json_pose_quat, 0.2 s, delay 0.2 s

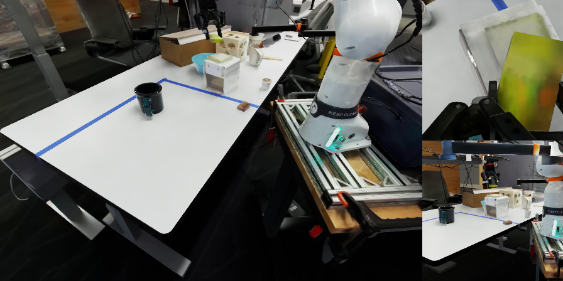R 438 341 212, -46 -22 -86, -43 90 1, 58. Camera -529 407 466, 75 -5 -66, -5 -100 1
{"arm": {"position": [0.438, 0.341, 0.212], "rotation": [0.258, 0.216, -0.940, 0.056], "gripper": 0.058}}

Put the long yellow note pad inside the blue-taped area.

{"arm": {"position": [0.384, 0.374, 0.221], "rotation": [0.228, 0.232, -0.942, 0.078], "gripper": 0.018}}
